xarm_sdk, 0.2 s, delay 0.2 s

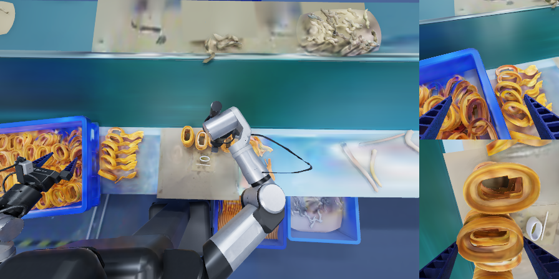R 402 -315 105, 1 0 -100, -99 15 -1, 89. L 343 311 219, 79 -23 -56, -27 -96 1, 103. Camera 261 -281 970, 15 -1 -99, -6 -100 0
right.set_servo_cartesian([402.4, -315.3, 105.2, -179.6, 0.1, -98.9])
right.set_gripper_position(728)
left.set_servo_cartesian([342.8, 311.0, 219.3, 179.1, -55.6, -15.0])
left.set_gripper_position(850)

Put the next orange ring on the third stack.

right.set_servo_cartesian([401.2, -316.4, 94.9, -179.7, 0.1, -99.0])
right.set_gripper_position(850)
